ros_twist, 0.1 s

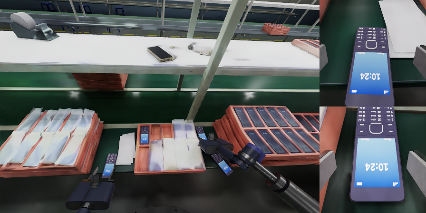R 563 -320 40, 74 4 -67, 6 -100 0, 67. L 386 273 64, 87 -5 -50, -5 -100 1, 80. Camera 203 37 754, 67 -8 -74, -6 -100 5

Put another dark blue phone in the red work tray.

right_twist: {linear: {x: -0.001, y: -0.010, z: 0.007}, angular: {x: 0.00, y: 0.00, z: 0.00}}
right_gripper: {position: 0.068}
left_twist: {linear: {x: 0.000, y: 0.000, z: 0.000}, angular: {x: 0.00, y: 0.00, z: 0.00}}
left_gripper: {position: 0.080}
